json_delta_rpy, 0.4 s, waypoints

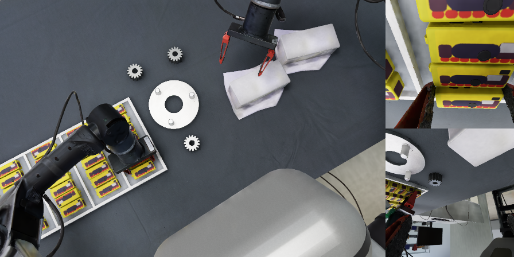R 390 -239 172, -41 54 -73, -79 -61 0, 85. L 339 88 29, -31 3 -95, -7 -100 -1, 60. Camera 217 8 919, 15 -10 -98, -55 -84 0

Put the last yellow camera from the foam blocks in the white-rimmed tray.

{"right": {"position": {"x": -0.2, "y": -0.4, "z": 0.1}, "rotation": {"roll": 0.0, "pitch": 0.0, "yaw": 0.1}, "grip": 1.00}, "left": {"position": {"x": 0.8, "y": -1.2, "z": -3.0}, "rotation": {"roll": -0.5, "pitch": -0.2, "yaw": 1.0}, "grip": 0.85}}
